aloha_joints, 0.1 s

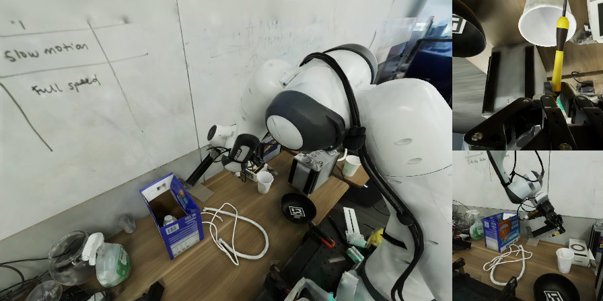R joints 27 38 -32 -111 -31 127 130, 551 -176 228, -21 -68 -70, 95 -30 0, 11. Camera 109 394 836, 63 -49 -60, -63 -77 -3
[0.473, 0.666, -0.558, -1.938, -0.549, 2.210, 2.267, 0.13]

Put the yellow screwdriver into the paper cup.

[0.477, 0.674, -0.560, -1.934, -0.555, 2.205, 2.271, 0.00]
